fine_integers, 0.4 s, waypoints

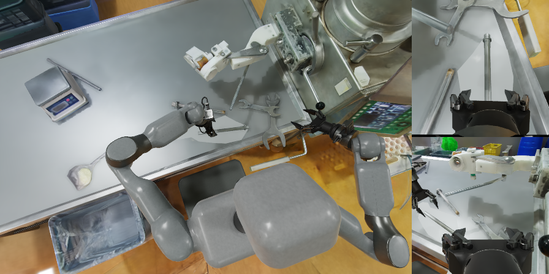R 300 -447 269, 74 32 -59, 40 -91 1, 89. L 426 -85 74, -8 -41 -91, -98 22 -1, 79. Camera 115 85 1212, 24 -8 -97, -33 -94 0
29977,-44657,26870,-25896,-5512,-13194,8940,42622,-8485,7365,17387,-21693,3948,7930

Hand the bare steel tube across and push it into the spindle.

29977,-44657,26870,-25896,-5512,-13194,8940,41989,-10269,1465,17379,-21659,3850,4611
